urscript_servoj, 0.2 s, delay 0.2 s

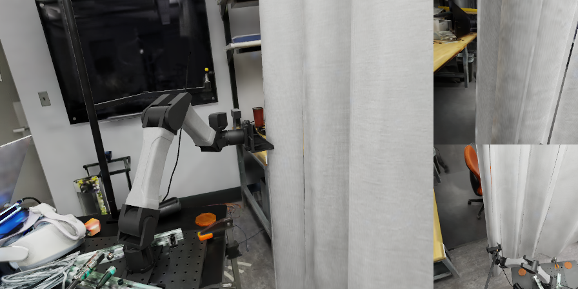R joints 65 125 79 42 57 0, 361 436 147, 99 14 -4, 14 -99 6, 71. Camera 280 -537 454, -10 96 -28, 99 7 -13
servoj([1.1342, 2.1851, 1.3776, 0.7366, 0.9960, 0.0032])
rq_move(9)

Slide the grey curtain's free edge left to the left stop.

servoj([1.2568, 2.4924, 1.9147, 0.5458, 0.9516, -0.0044])
rq_move(1)
